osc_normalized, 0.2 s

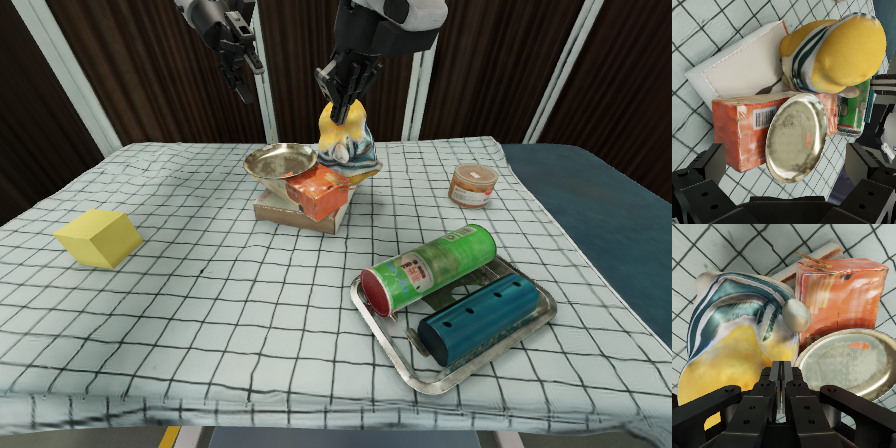R 548 26 200, 25 27 -93, -74 67 0, 1. L 658 205 216, -43 -54 -73, -50 -53 68, 85. Camera 86 -2 340, 77 6 -64, 7 -100 -2

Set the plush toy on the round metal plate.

[0.009, 0.006, 0.001, 0.000, 0.000, 0.000, 1.00, -0.003, -0.105, 0.059, -0.118, -0.249, -0.335, -1.00]
